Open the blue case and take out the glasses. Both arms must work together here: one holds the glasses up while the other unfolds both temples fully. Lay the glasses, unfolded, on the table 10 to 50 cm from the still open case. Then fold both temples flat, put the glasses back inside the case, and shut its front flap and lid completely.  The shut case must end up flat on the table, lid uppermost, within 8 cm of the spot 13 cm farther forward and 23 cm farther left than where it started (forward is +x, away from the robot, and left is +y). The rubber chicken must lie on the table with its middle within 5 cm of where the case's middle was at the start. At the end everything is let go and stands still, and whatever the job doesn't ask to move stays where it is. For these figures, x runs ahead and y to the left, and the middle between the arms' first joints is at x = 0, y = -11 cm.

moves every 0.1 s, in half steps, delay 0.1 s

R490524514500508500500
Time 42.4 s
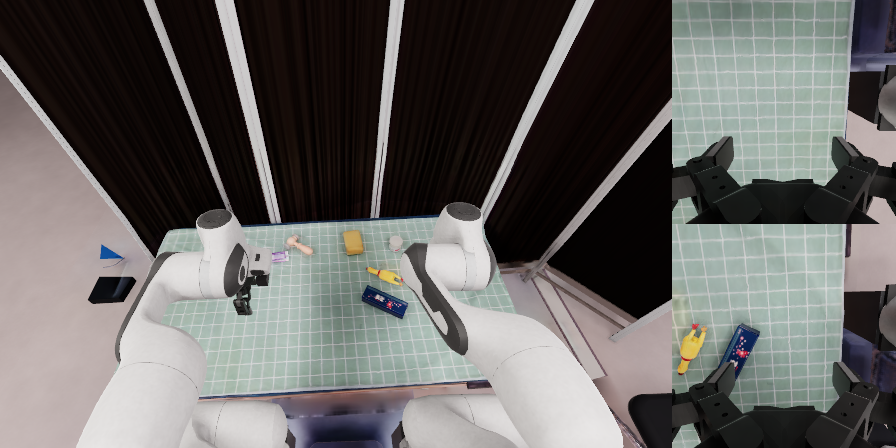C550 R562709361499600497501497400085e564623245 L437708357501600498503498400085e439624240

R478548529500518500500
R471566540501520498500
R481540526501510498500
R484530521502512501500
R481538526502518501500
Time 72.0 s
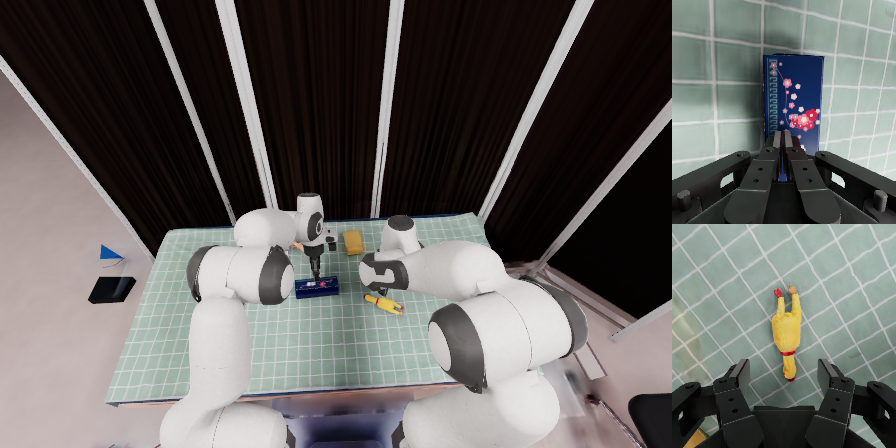C550 R539749390500600500450499413060e559617297 L478768410504591459510459409001e448644338

L499506510494500498499
L500506508494500498499
L499508512494500498499
L499508510494500498499
L500508508
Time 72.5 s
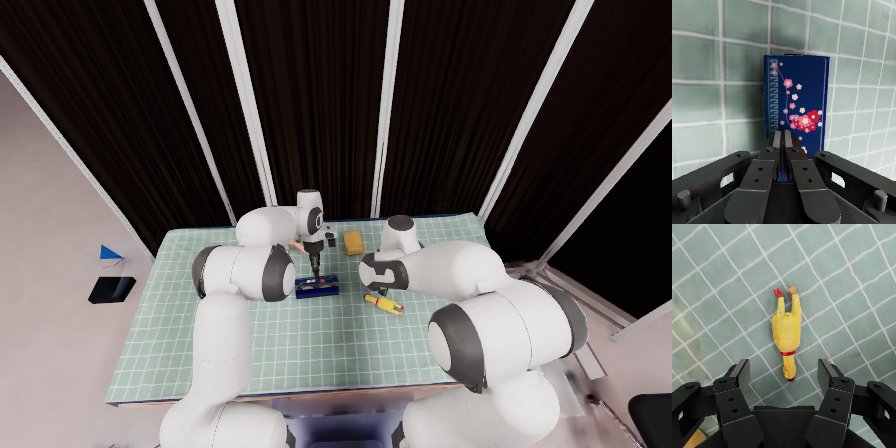C550 R539749390500600500450499413060e559617297 L477768412504589454509454412001e448648342

L500506500
L501506498
L501506498
L500500500
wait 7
L501484496504502501499
L502466494508504500499
L501462480529514499499
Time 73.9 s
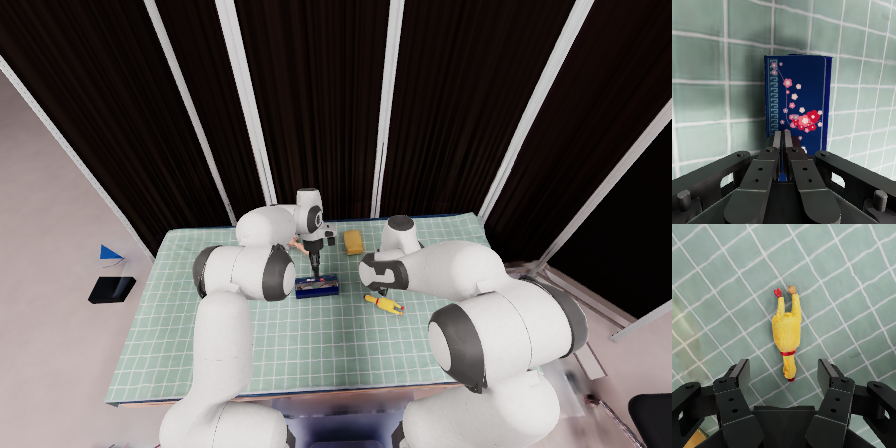C550 R539749390500600500450499413060e559617297 L477767413505589455508455411001e448647340

L503470466549524501499
L504484447558526501499
L506484448556526500499
L503494449536536497499
L502504436517548498499
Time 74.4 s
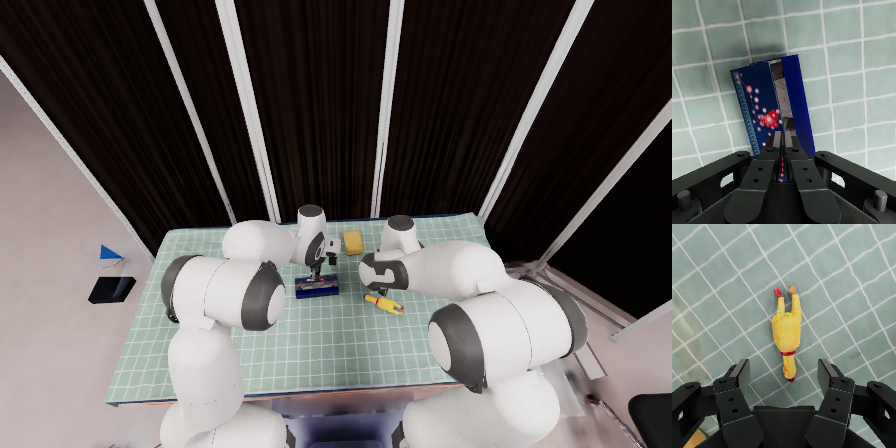C550 R539749390500600500450499413060e559617297 L479760404500600495485495401001e448628319

L505518452504546499499
L503522474502542501499
L500530492500540500499
L501534502500540500499
L498522516501540498499
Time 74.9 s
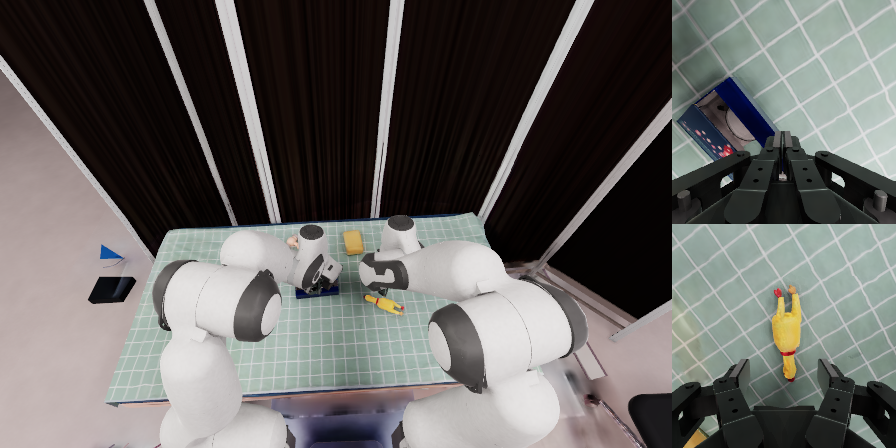C550 R539749390500600500450499413060e559617297 L479766395499600499446499416001e447625315

L499506527500542500499
L497494541502542501499
L497498541500540500499
L497504543498540499499
L494504544498540499499
